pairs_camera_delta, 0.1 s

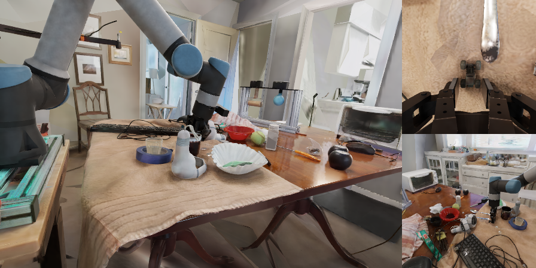R -34 29 753, -33 88 34, 51 47 -72, 30. Camera 237, 8 -97 -23

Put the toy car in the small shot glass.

position x=-3 y=+3 z=+1 rotation rx=-0.1 ry=+0.0 rz=+0.3 grip=-1
